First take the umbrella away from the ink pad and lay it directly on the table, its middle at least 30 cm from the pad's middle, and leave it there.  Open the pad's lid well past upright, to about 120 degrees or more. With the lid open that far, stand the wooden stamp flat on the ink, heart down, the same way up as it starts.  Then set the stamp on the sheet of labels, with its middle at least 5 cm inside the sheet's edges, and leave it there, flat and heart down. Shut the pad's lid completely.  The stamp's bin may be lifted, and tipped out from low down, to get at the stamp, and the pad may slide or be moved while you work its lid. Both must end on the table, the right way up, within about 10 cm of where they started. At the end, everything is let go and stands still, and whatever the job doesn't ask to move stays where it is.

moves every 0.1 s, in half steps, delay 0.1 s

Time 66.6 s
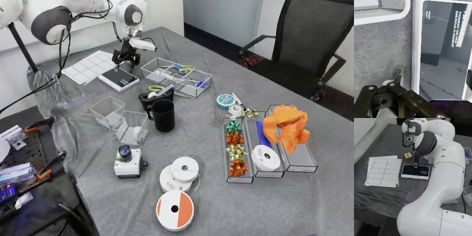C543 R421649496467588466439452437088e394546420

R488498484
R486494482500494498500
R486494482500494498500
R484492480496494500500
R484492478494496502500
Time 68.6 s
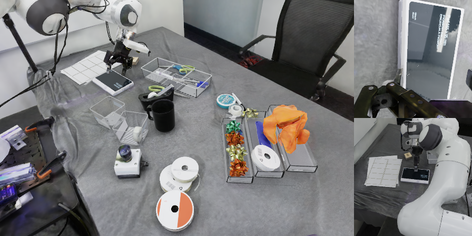C543 R413645485464582456445443439088e396538416

R508468520498502506500
R513476528500502506500
R511496532500502506500
R507514530500500506500
R503528526500500508500
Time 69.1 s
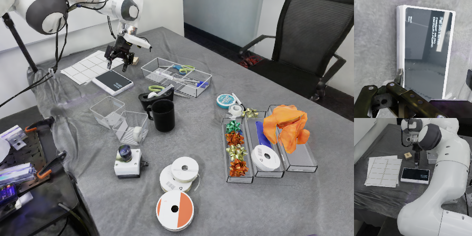C543 R416640487464582456444443440088e396538417

R500532518500500508500
R498530514500498508500
R496524510500498508500
R496522506500498506500
R496520506500498506500
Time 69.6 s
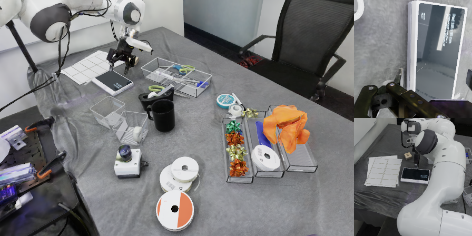C543 R416645489463582456444442441088e394545419

R496516504
R498510506
R498508508
R498504508
R498504508
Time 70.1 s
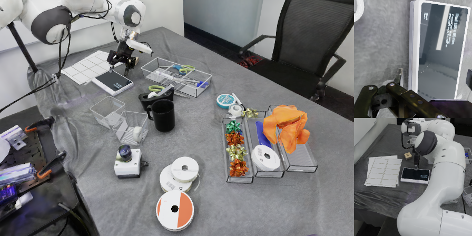C543 R416647488462581456444442441088e394546420

R498504508
R498504508
R500500510
R506494508
R508492506
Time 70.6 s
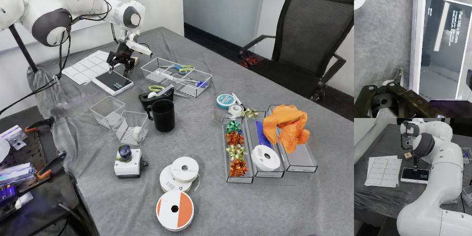C543 R414648489462580455446441440088e393549421

R508492502
R504496500
hold
hold
R498502498
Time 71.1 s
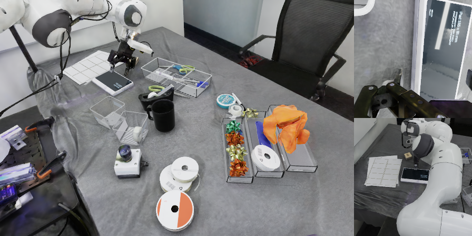C543 R416647490461581456446441440088e392549421

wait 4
R496498494
R492500488
R490500484
R490498482
R492492482
R488492480
R486492480
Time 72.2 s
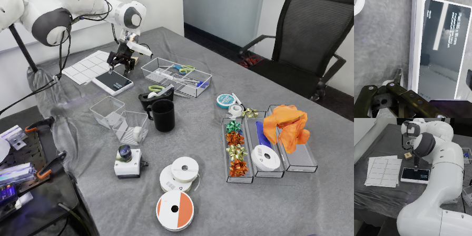C543 R415648488461580455447440440088e393548420

R484490480
R482488482
R480486482
R480480484500502498500
R480474484498502500500
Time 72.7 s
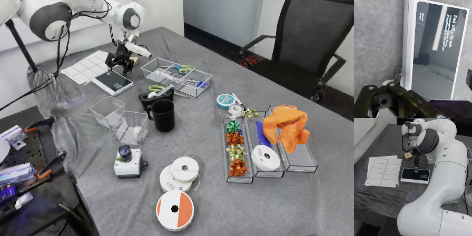C543 R413648485460580455448440440088e395543418

R482468484496502502500
R482464484
R482458482496502502500
R480454480494502502500
R482450478494502502500
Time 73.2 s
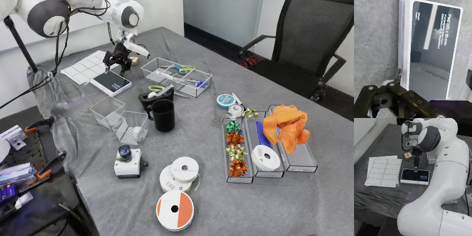C543 R411645483459579454449438440088e396540417

R482448480494502502500
R500460498498502500500
R514472512
R520482520500504496500
R518498522
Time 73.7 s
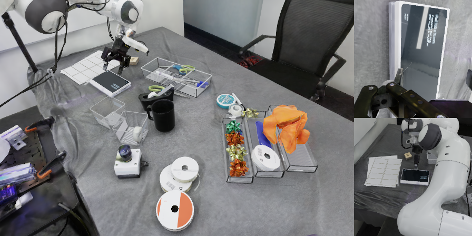C543 R411639483458578453449437441088e396538417

R514514522502502496500
R510526520
R508528514
R508528510
R506526506
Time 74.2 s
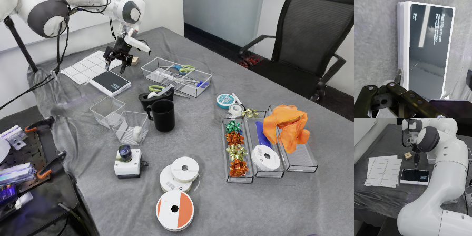C543 R413641485458578454448438442088e395541418

R506524504
R506522504
R508518506
R510512506
R510510508502496496500
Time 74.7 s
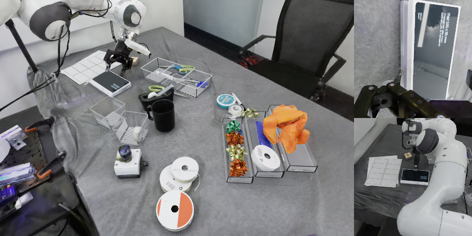C543 R412644485457577454448437443088e395543419

R510508508502496496500
R510506508502496494500
R510506506502498494500
R510506506
R510506504
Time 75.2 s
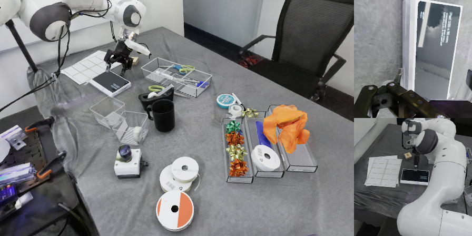C543 R412644485457578454448437442088e395544419

R508504502
R506504500
R502502500
hold
hold
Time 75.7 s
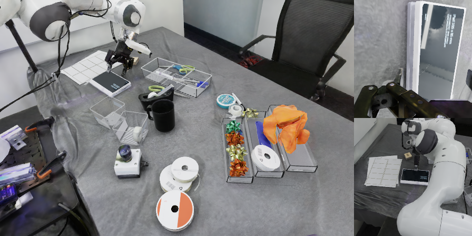C543 R413645486459579454447439441088e395544419

hold
R494504494500498500500
R488508490
R482510486502496500500
R478510480
R481500476
R485488470
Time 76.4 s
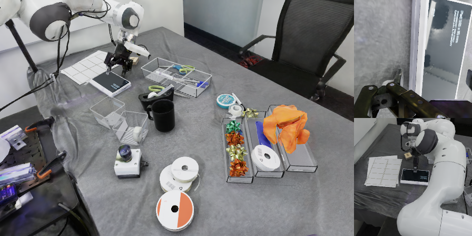C543 R412648486461580454448440440088e395543419

R483486468
R481486468
R479482468
R479476470498500502500
R479470472496502504500
